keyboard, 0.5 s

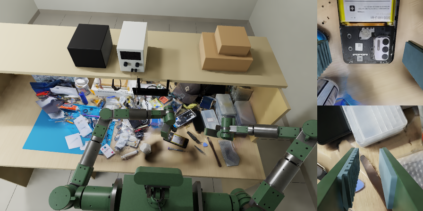R 387 1095 528, 10 88 46, 98 1 -22, 21. L 102 1148 551, 9 100 -4, -39 -1 -92, 76. Camera 1195, 2 83 56, 100 -3 0

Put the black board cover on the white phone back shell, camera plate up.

R> x1 L> a2 f21 w3
